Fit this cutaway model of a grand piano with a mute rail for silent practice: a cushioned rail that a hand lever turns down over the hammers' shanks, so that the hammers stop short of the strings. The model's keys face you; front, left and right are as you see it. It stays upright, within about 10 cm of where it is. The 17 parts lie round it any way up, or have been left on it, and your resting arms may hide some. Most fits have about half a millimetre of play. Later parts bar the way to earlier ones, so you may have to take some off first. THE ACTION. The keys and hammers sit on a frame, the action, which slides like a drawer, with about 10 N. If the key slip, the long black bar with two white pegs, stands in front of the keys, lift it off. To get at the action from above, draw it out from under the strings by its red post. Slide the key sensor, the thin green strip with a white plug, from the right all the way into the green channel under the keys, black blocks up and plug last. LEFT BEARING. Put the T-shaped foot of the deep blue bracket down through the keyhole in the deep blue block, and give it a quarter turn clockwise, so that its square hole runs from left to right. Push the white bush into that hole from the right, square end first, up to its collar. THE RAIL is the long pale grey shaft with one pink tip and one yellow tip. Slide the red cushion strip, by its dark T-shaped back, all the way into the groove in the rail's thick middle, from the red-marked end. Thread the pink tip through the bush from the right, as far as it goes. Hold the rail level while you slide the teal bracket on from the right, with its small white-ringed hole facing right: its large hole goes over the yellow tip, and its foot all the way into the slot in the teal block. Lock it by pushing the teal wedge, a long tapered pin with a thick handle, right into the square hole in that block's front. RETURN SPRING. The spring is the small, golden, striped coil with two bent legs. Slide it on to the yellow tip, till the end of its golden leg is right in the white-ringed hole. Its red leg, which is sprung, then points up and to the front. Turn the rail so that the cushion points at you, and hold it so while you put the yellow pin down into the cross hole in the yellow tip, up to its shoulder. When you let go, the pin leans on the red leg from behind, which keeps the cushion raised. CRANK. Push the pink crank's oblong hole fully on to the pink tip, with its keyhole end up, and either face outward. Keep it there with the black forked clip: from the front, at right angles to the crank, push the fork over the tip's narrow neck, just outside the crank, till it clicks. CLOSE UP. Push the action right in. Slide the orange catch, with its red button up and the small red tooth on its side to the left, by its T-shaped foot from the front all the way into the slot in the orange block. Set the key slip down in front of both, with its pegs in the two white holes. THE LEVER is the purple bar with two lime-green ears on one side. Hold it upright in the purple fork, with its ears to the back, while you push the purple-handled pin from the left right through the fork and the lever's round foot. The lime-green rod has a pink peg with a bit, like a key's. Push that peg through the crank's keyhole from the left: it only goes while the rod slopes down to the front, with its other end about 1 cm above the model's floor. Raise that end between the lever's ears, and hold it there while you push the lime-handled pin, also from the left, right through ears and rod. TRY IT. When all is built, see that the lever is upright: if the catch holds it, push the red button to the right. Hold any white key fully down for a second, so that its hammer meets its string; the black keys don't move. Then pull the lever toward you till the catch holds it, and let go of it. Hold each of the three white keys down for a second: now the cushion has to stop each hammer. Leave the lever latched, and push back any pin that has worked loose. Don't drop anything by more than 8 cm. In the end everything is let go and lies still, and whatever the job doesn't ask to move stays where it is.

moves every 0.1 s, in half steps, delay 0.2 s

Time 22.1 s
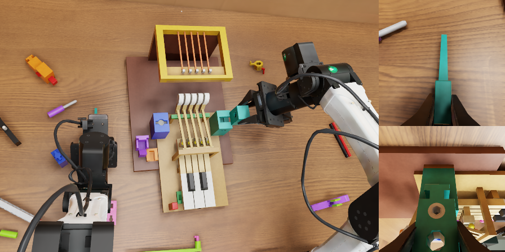C569 R577686313449586496510501401035 L491715304495571570600501507015

hold
R498496500
R496496500
R496496502
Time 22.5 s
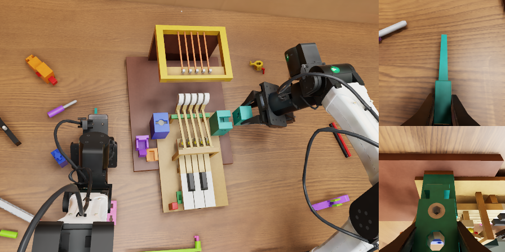C569 R578687313451587496510501401035 L491715304495571570600501507015

R496496502
R496496502
R498496502
R498496502
R498496502
R498496502
R519502508512492499490 L500500500500500500533
R543510516524484497490 L500500500500500500533
R551524527543468488490 L500500500500500500522
R551530535558456482490
